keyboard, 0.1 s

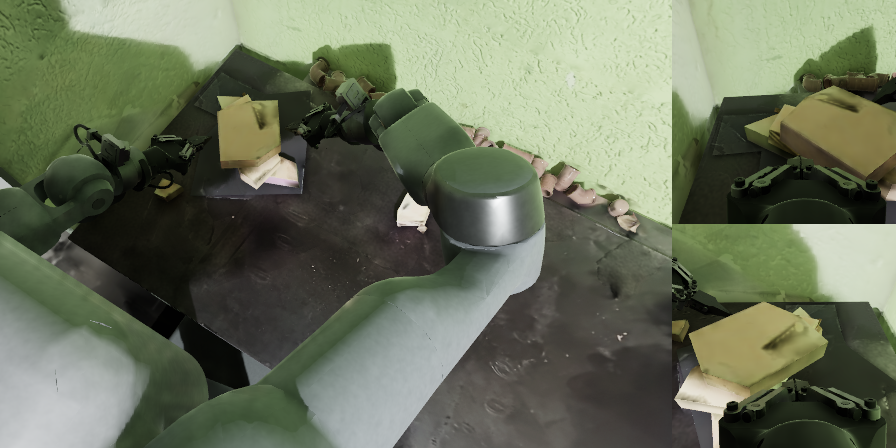R -100 800 572, -69 62 37, 48 0 88, 0. L -262 799 546, 51 50 70, 81 1 -59, 0. Camera 872, 0 91 41, 100 0 0

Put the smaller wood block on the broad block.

R> d19 r2 s10 e7 l1 L> a5 s6 q1
